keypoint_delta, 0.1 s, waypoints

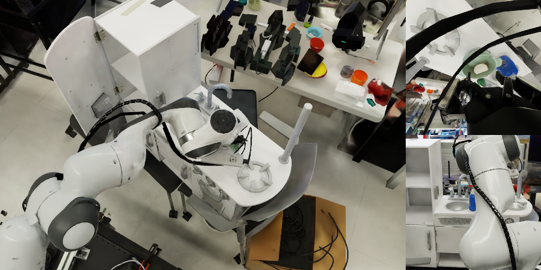R 73 1052 614, 6 93 36, -99 1 15, 74. Camera 1434, 0 85 52, 100 0 0

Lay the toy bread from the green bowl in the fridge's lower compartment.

R518514513477502525469501468
